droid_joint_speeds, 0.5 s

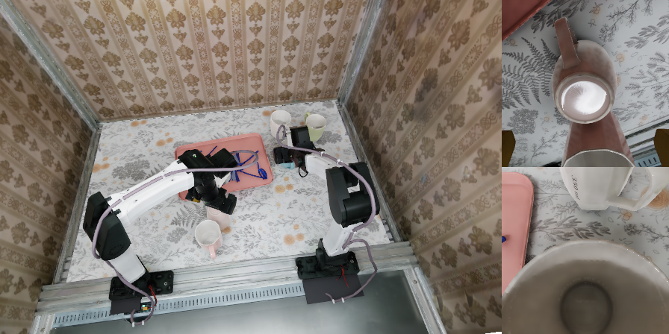R joints 6 96 53 -5 0 0, 424 -242 77, 66 10 -74, 14 -99 0, 81. L joints -56 99 88 -77 -1 -26, 196 50 148, 3 -2 -100, -45 -89 1, 93. Camera -192 -49 961, 54 -4 -84, -10 -100 -2

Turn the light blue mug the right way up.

[0.00, 0.00, -0.01, 0.00, 0.00, 0.00, 0.00, 0.00, 0.01, -0.21, 0.22, 0.00, 0.00, 0.00]
